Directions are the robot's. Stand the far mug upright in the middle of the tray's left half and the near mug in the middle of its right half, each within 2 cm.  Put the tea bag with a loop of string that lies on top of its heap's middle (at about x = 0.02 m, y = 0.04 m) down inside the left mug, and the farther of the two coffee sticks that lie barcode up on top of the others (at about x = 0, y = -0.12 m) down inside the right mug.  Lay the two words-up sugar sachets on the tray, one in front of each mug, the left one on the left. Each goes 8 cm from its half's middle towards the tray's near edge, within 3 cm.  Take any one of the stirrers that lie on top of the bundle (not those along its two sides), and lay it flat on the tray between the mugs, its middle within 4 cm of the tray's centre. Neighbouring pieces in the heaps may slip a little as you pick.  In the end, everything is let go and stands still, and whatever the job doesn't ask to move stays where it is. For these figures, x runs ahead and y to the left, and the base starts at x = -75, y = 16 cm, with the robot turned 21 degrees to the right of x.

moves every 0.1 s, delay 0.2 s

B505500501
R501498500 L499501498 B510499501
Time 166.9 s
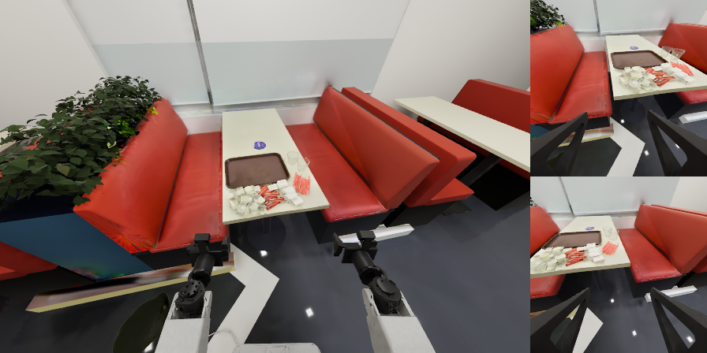C544 R575652327499532595600501501089e570646168 L450656325497535594600501503089e461646166 E500544

R501497500 B515499501
R501498500 B518498501
B519498501
B519498501
B519498501
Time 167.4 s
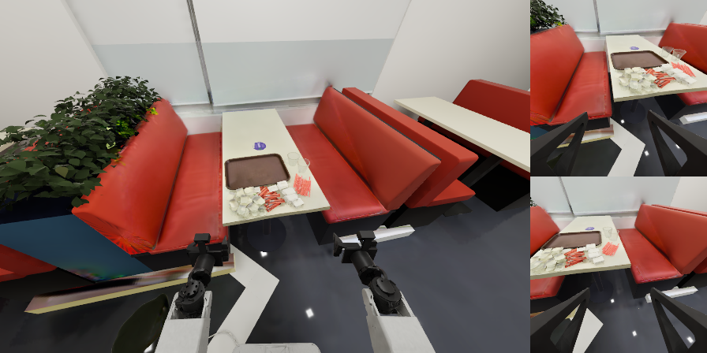C544 R576653327499532595600501500089e569647167 L450656325497535594600501503089e460647166 E500544

B520498502
B520497502
B520497501
B520497501
B520497502
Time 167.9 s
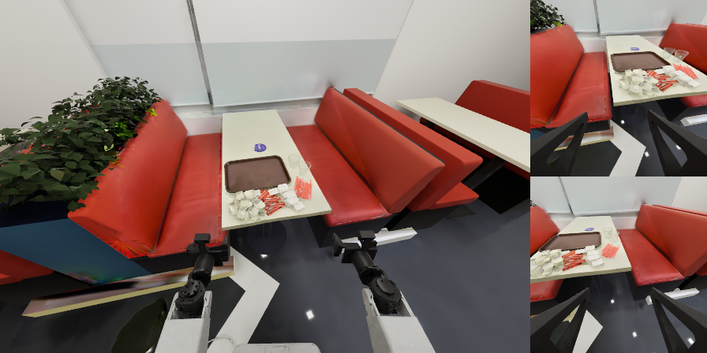C544 R576649327500532595600501500089e569643168 L451652326498535594600501502089e460643167 E500544

B519497502
B519497501
B519497501
B520497501
B520498502
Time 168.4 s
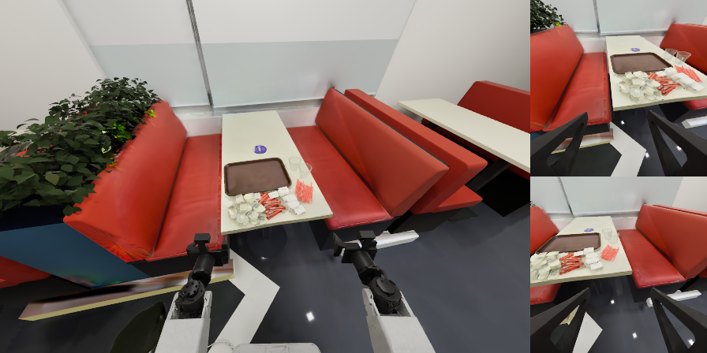C544 R578653328500532595600501500089e570647169 L452656327498535594600501502089e462647168 E500544

B520498502
B520498502
B520497502
B520497501
B520497501
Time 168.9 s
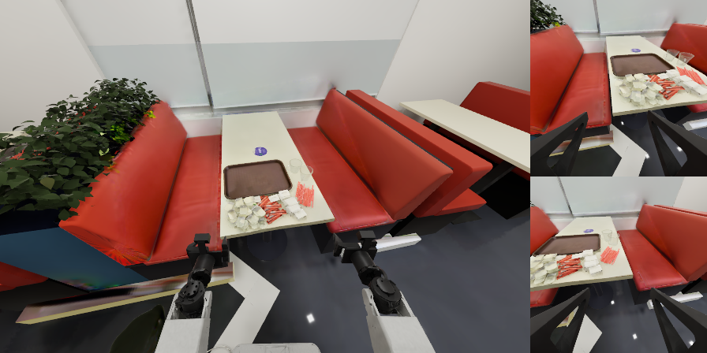C545 R574649325499532595600501500089e567643165 L448652323497535594600501503089e458643164 E500544

B519497501
B519497501
B519497502
B519497502
B520497502
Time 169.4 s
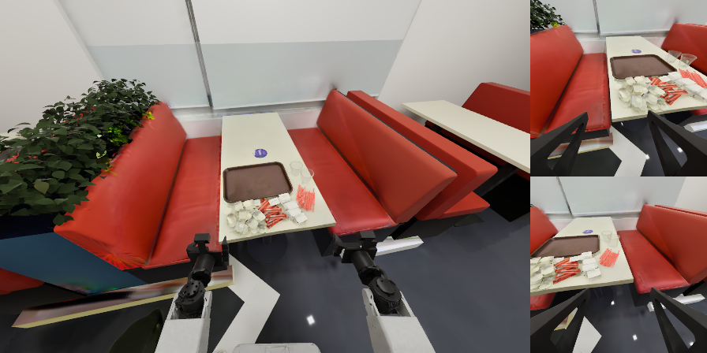C543 R581644330498532595600501502089e576638171 L456648328496535594600501504089e467638169 E500544

B520498501
B520498501
B520498501
B520497501
B520497502
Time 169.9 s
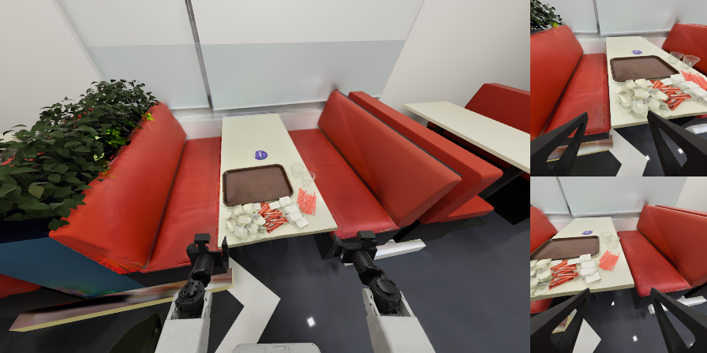C544 R577651329499532595600501501089e571645169 L451654327497535594600501503089e462645168 E500544

B519497502
B519497501
B519497501
B519497502
B520497502
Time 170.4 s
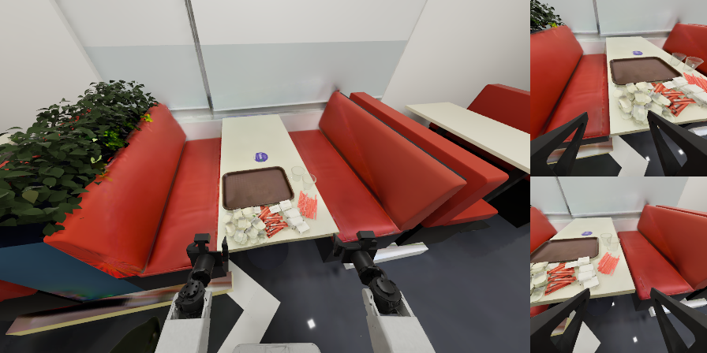C544 R577651328499532595600501501089e571646168 L451655326497535594600501503089e462645167 E500544

B520498502
B520498501
B520498501
B520497501
B519497501
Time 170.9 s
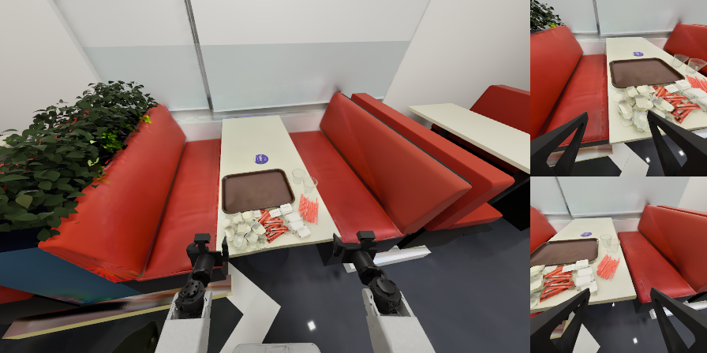C545 R578656325498532595600501502089e573650166 L453659322496535594600501504089e464650163 E500544

B519497502
B519497502
B520497502
B520497501
B520497501
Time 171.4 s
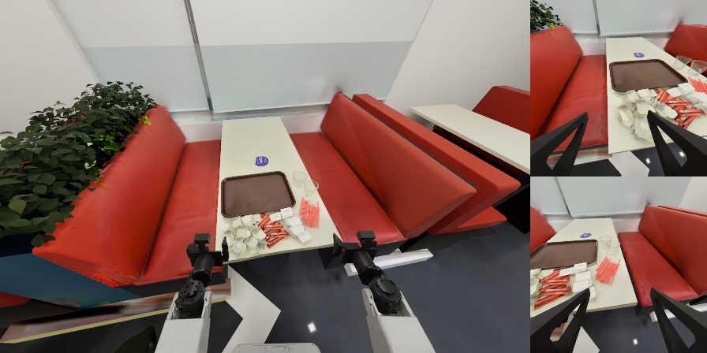C544 R577650329499532595600501500089e570644170 L451653328497535594600501503089e461644169 E500544

B520497501
B520498502
B519498502
B519498501
B519497501
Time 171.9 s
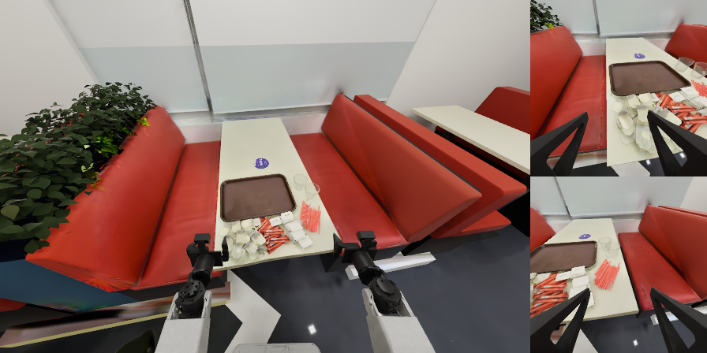C544 R578651328499532595600501501089e572645168 L453654326497535594600501503089e463645167 E500544

B519497502
B520497502
B520497501
B520497501
B520497501
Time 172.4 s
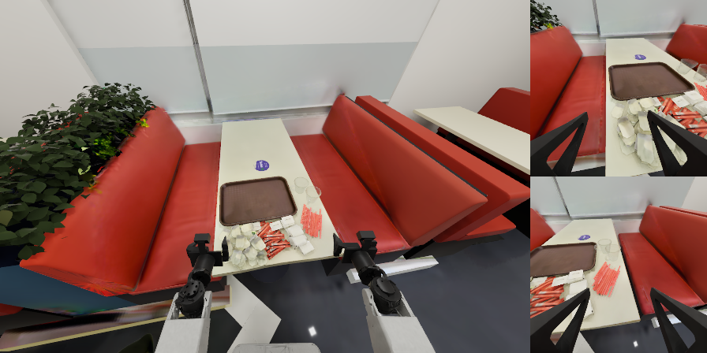C545 R577649327498532595600501501089e572643167 L451652324496535594600501504089e463642165 E500544

B520497502
B520497502
B519498502
B519498501
B519498501
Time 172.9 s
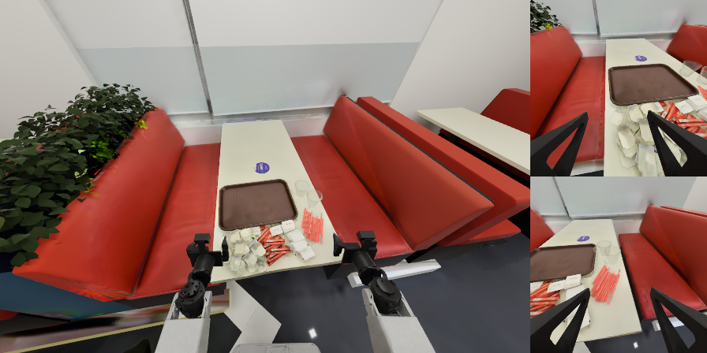C544 R578651330500532595600501500089e571645170 L453654329498535594600501502089e462645170 E500544

B520497501
B520497502
B520497502
B520497502
B520497501
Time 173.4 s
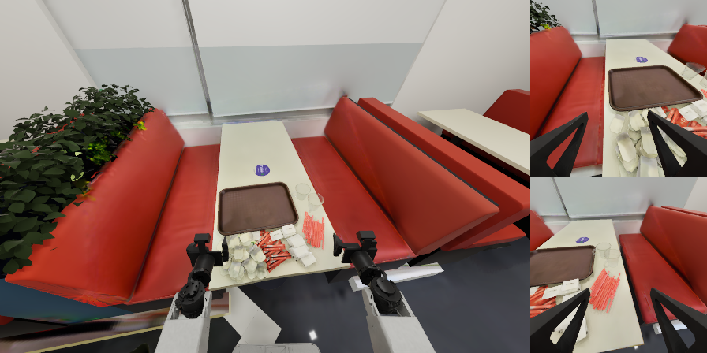C544 R577656327499532595600501501089e572650168 L452659325497535594600501503089e463650166 E500544

B519497501
B519497501
B519497501
B520498501
B520498502
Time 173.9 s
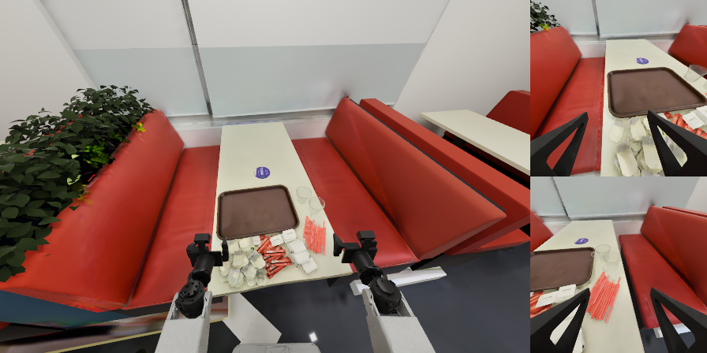C544 R579651328499532595600501501089e573645168 L453655326497535594600501503089e464645167 E500544

B520498502
B520497502
B520497501
B519497501
B519497501
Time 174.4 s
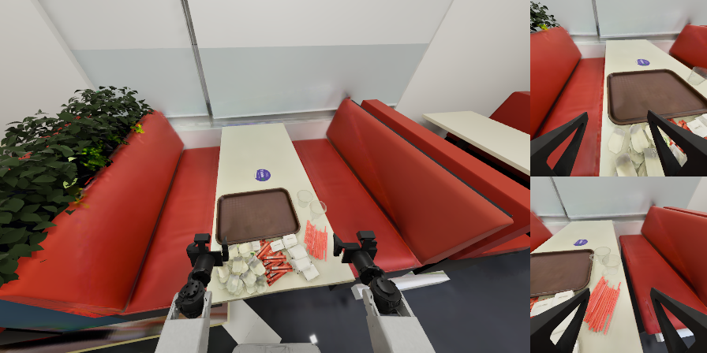C544 R577655326499532595600501501089e570649166 L451659324497535594600501503089e461649165 E500544

B519497502
B519497502
B520498502
B520498501
B520498501
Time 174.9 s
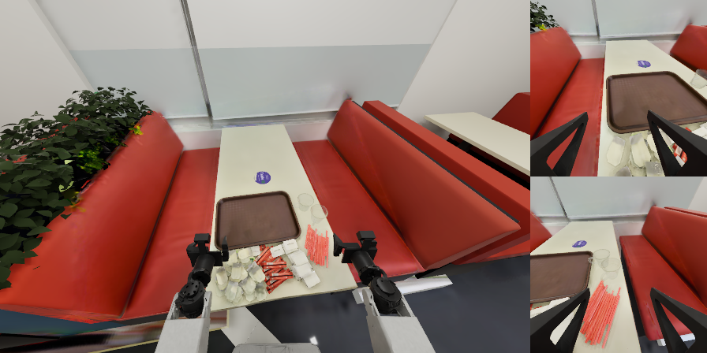C544 R573651326500532595600501500089e566645167 L447654326498535594600501502089e457645167 E500544

B515498501
B510498501
B505498501
hold
hold
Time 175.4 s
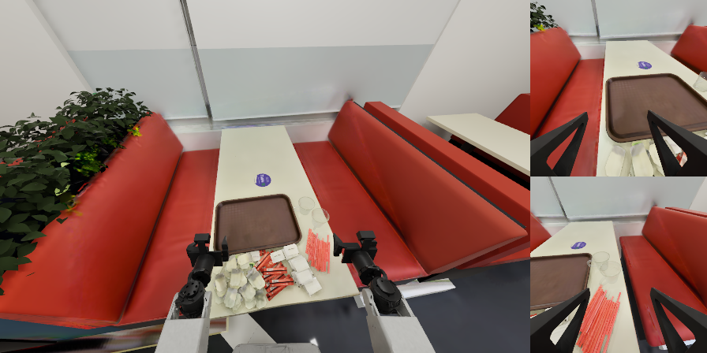C544 R579654330498532595600501501089e574648171 L454658327496535594600501504089e465648168 E500544

hold
R499502501498500500490 L505502500499503501500
R497503501496500501490 L510503500498505502500
R495507502492501502484 L519506500495510503494
R492508505489501502490 L526508500493515504494
R490508506488501503484e501508519 L530510500493518506494
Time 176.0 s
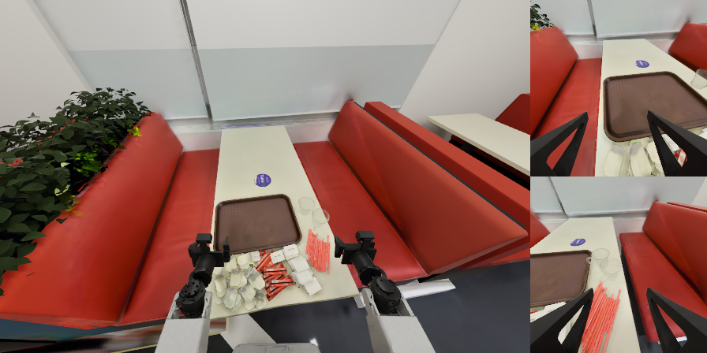C544 R579657330499537593600501501076e574649172 L456659327500537593600502499088e463648169 E500544

R490507507488501504490e502508522 L529508501494518507500
R490508506487501503484 L530509501493518506494
R491509507486501502491 L530510501492518506500
R490508507487502503484 L529509502493518507495
R487509507487502504490e570504530 L530508502493518507500
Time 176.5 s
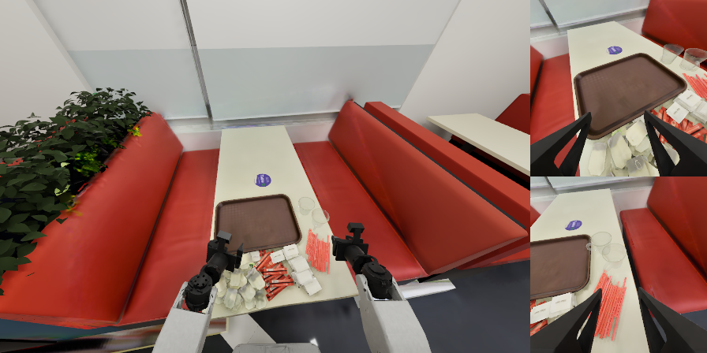C544 R575662331499559581600505498047e574652181 L475665326527552581593507465076e445649175 E500544

R488510507486501504484e605499535 L529509502493517507495
R490515505483499503490e628494545 L528509503493518506500
R497521503477501501484e629490557 L528508503494518506494
R492524503474500502490e616487567 L527508504494517507500
R487527502472502503494e584491565 L527508504494517507494
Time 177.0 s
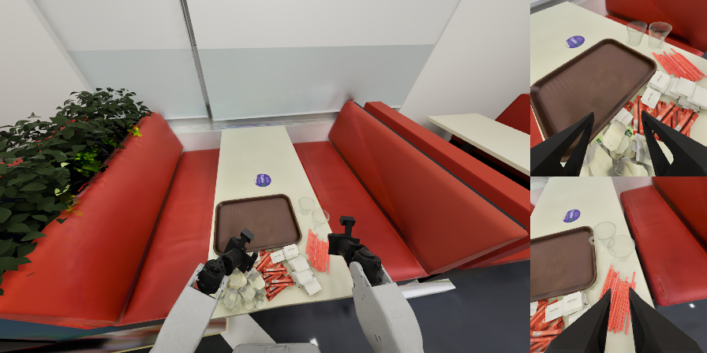C544 R570664334496567574599512494024e582654190 L491670325544563564578508438070e431649189 E500544

R491529502472504502500e550486555 L528508505493518506500
R490531504477509502500e507483540 L526507507494518507495
R486528506484513503500e461491523 L526505507494517507500
R484522509494513504500 L526502507494516506500
R482520505499511505500e460502499 L524503508495515505500
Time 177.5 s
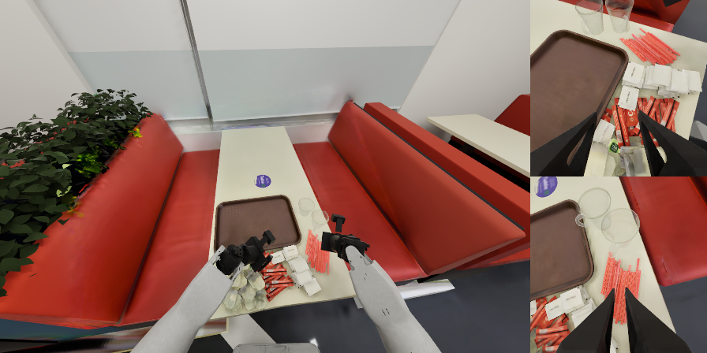C544 R567672337498584554598512484015e600649206 L508674325553575539555504416061e423642211 E500544

R488517501499506503500 L514502508497509504500
R497516500 L505506508499505503500
R502516500 L502511505499503502500
R502517500 L505514500498504501500
R500514498499501499500 L505509501499503501500
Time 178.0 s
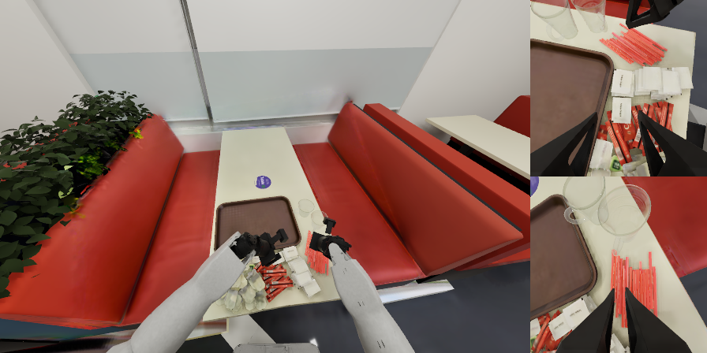C544 R558681335501585552594517471015e582650203 L513678323555581523537501407060e417640225 E500544

R500510499 L502507502
R500507499 L501504504e507502498
R500507499 L501506502e508503495
R500507499 L502507500
R500507499 L502507498
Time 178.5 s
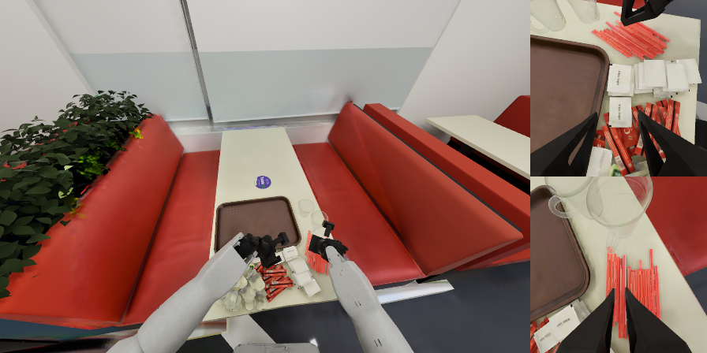C544 R558687335502586552594516470015e584650203 L514684323554582520534501406060e418640227 E500544

R501506499 L500506498
R501505499 L500505499
R500503499 L501503500
hold
hold
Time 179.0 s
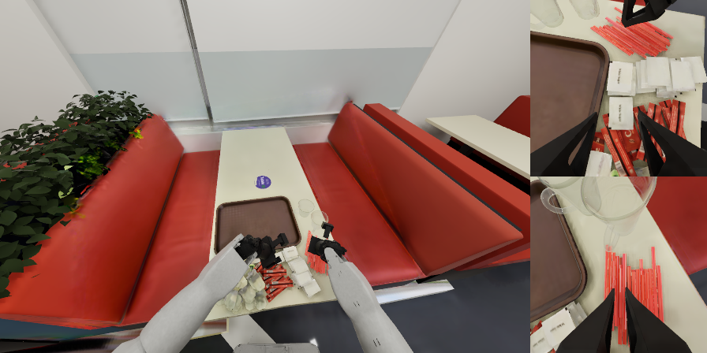C544 R558690335502586552594516470015e584650203 L514687323554582519534500406060e419641225 E500544

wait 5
R501500500 L500501498
R502501501 L501504497
R502501501 L501504497
R502501500 L502505497
R502501501 L502504498
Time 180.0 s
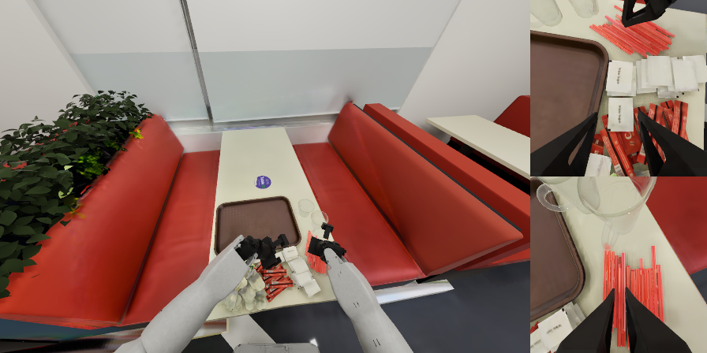C544 R558691335502586551594516470015e585650202 L514689322554582520534500406060e420641225 E500544

R502502501 L501505498
R501502500 L501506498
R501501500 L500507499e506502495
R500501500 L500506499e507502495
R500503500 L501505498
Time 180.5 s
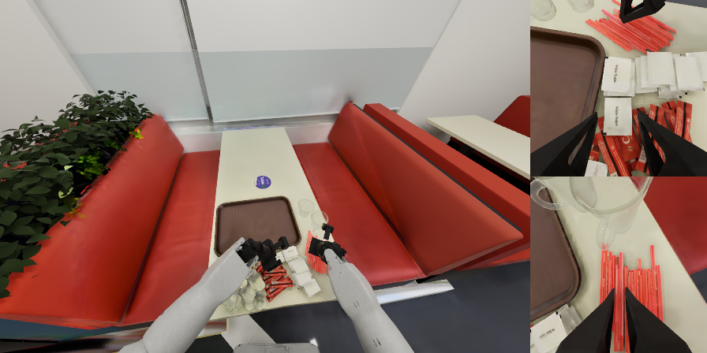C544 R559692335502586552594516470015e586650203 L515691322554582520533501406060e421642224 E500544

R500503500 L501504499
R500503500
R500502501
R500502500 L500497500
R500502501 L499497500
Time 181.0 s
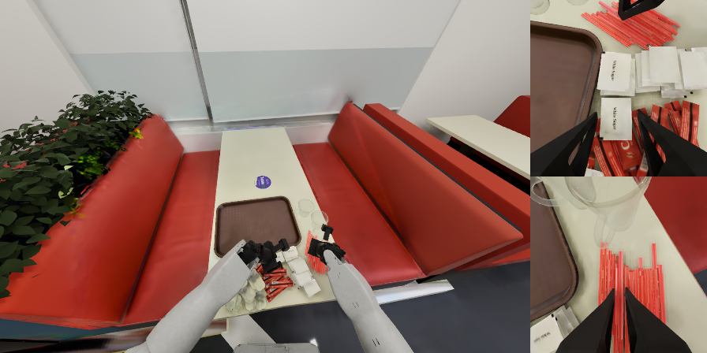C544 R559694335502586552594516470015e586650202 L515694321554582519533500406060e423643223 E500544

R501502501 L499498501
R501503500e495499499
R500500500 L500500500
R500500500500500500500
hold
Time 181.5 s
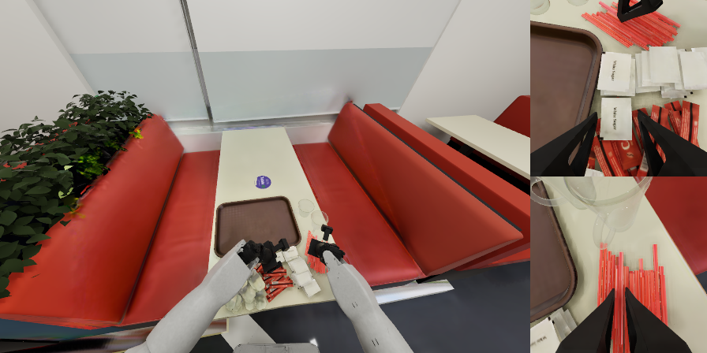C544 R559695336502585553594516470015e586650202 L515694322554582519533500406060e423643223 E500544

hold
R500500499499500500484 L500500499500500500477
R500500499499500500484 L500500499500500500477
R500500499500500500495 L500499499500500500488
R501500499500500500495 L500499500500500500495
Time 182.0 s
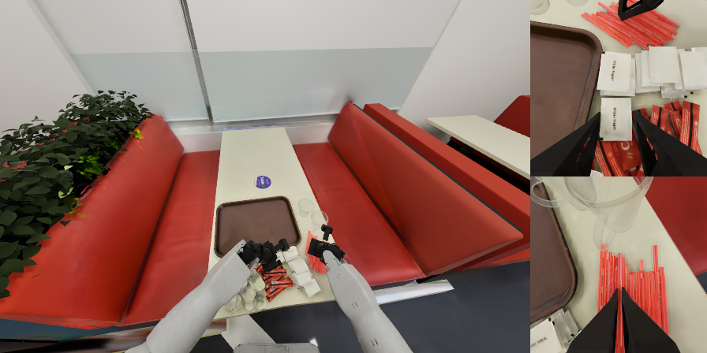C544 R559695336502585553594517470005e585650202 L515694321554582519533500406046e423643223 E500544

R501500499500500500495 L500499500500500500495
L500499500500500500495
R500496499 L500495500500500500505
R500492499 L500491500
R499485499 L500485500
R500479501 L499480501
R499476503 L499478501
